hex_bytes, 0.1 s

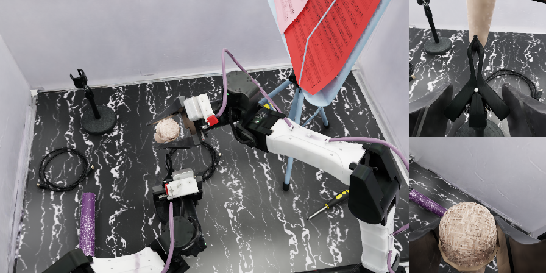R -99 670 469, -92 -1 -38, -32 -52 79, 48. L -74 789 436, -28 -10 96, 96 2 28, 57. Camera 991, 0 82 57, 100 -1 0

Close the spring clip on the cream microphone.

800800800800800800EF97F87FA7F580A8028048EB
